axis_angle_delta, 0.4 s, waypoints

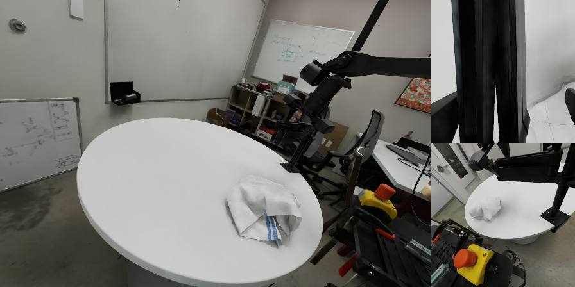R 398 334 230, 21 16 -96, -65 -71 -26, 73. Camera -250 537 371, 91 7 -42, 20 -94 27

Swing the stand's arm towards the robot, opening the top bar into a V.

position: -1.6 -2.5 0.0; rotation: -0.52 0.35 0.78 9.7; gripper: 5.9
